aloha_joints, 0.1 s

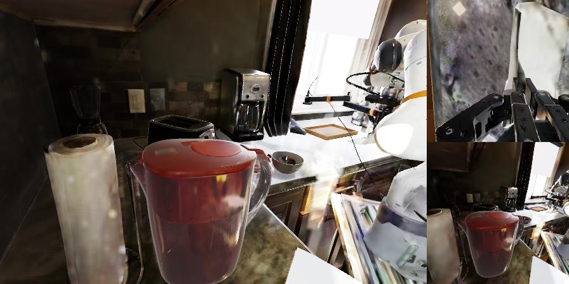R joints -85 39 -20 -78 17 117 21, 726 -116 90, 2 3 -100, 64 77 4, 9. Camera -597 331 395, 87 32 -37, 37 -93 4
[-1.487, 0.682, -0.345, -1.367, 0.298, 2.034, 0.369, 0.10]

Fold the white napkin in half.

[-1.476, 0.793, -0.328, -1.187, 0.269, 1.951, 0.387, 0.00]
